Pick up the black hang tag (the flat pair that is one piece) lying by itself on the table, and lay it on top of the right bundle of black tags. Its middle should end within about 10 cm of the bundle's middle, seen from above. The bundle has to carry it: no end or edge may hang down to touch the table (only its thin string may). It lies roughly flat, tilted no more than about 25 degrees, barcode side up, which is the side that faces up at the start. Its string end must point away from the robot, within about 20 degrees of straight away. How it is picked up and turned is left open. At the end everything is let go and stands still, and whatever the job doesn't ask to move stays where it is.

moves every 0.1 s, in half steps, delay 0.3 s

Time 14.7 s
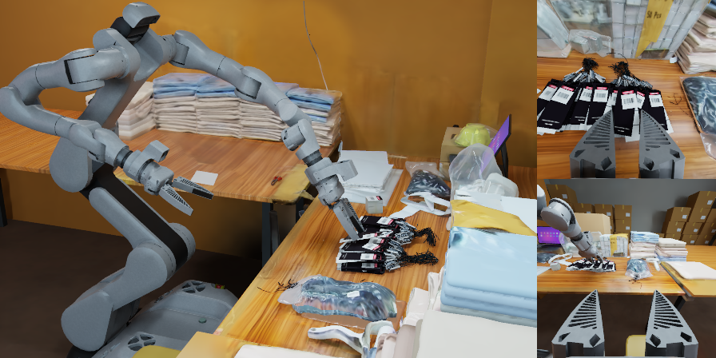C520 R452667656586542470468498405119e311611728 L565701673552581473465491407059e486596764

hold
hold
hold
hold
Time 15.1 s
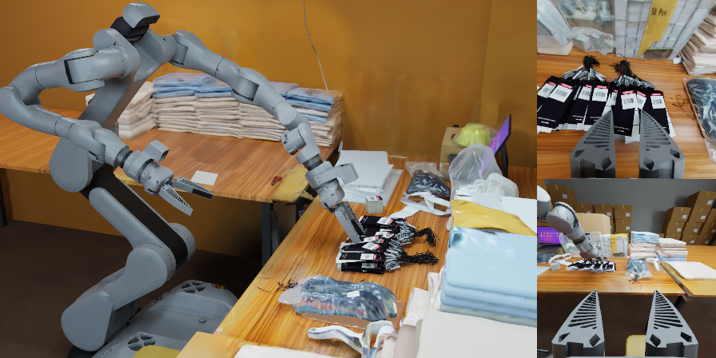C520 R452667656586542470468498405119e311611728 L566703672552581475468491406059e484596761

L500498500499500498536
L500498500499500498536
L499486503500498500521
L497472503
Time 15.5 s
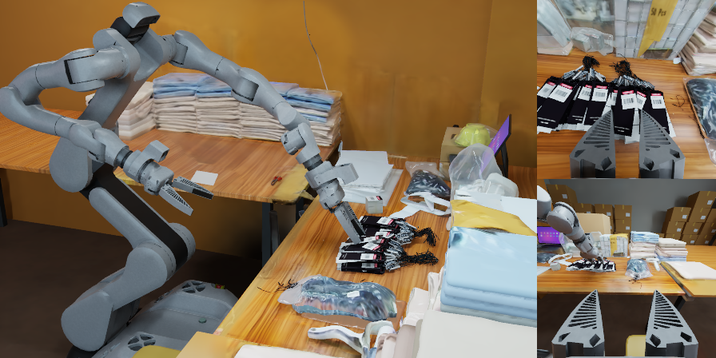C520 R452667656586542470468498405119e311611728 L566702672553581474468491406073e484596762

L485444501
L478426504
L472418504
L468418505
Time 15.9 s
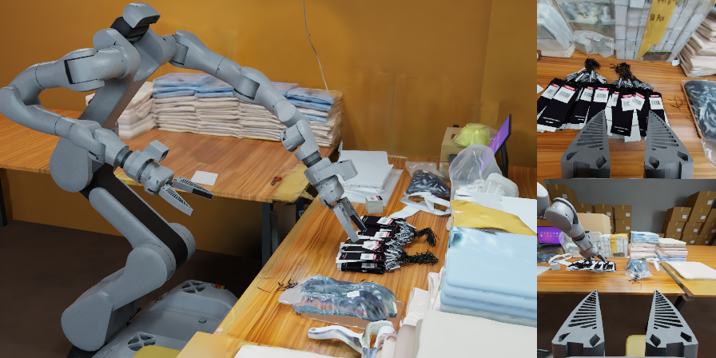C520 R452667656586542470468498405119e311611728 L564697673553581475469492405093e487595765

L472438505
L493440505
L503458501
L506476498
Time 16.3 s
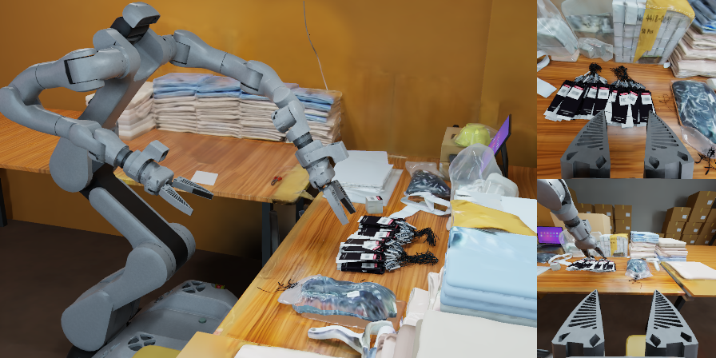C520 R452667656586542470468498405119e311611728 L557684674552582475468492406093e491589772

L500496500
hold
hold
hold
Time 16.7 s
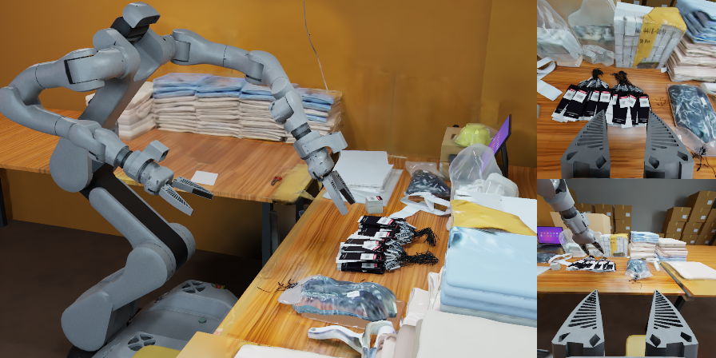C520 R452667656586542470468498405119e311611728 L557679674553581475468492406093e492583773

hold
hold
hold
hold
hold
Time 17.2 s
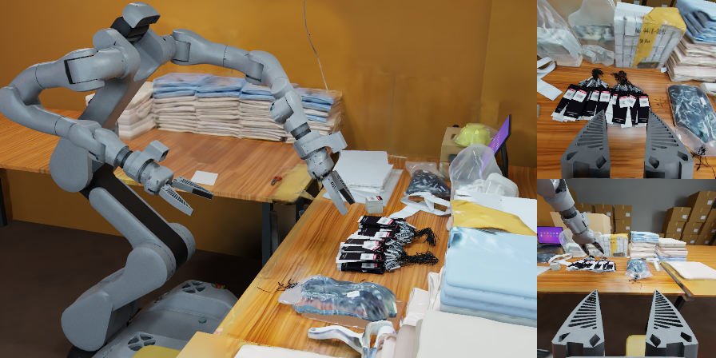C520 R452667656586542470468498405119e311611728 L557679673553581475468491406093e492583773

hold
hold
hold
hold
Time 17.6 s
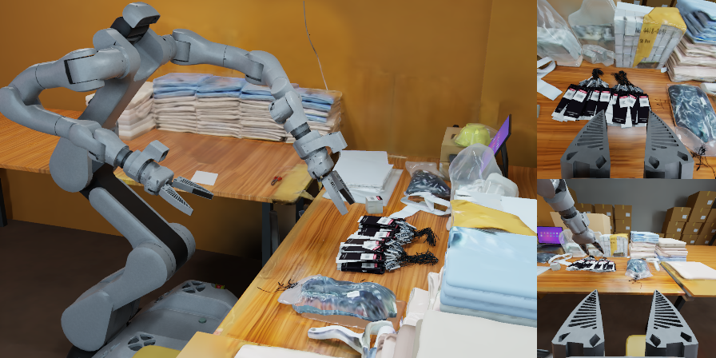C520 R452667656586542470468498405119e311611728 L557679674553581475468491406093e492583773

hold
hold
hold
hold
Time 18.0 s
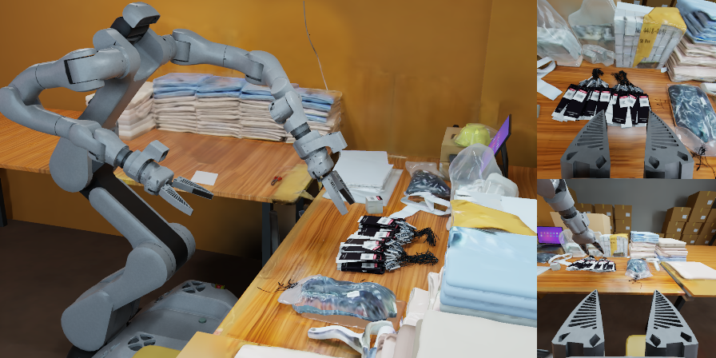C520 R452667656586542470468498405119e311611728 L557679674553581475468491406093e492583773

done
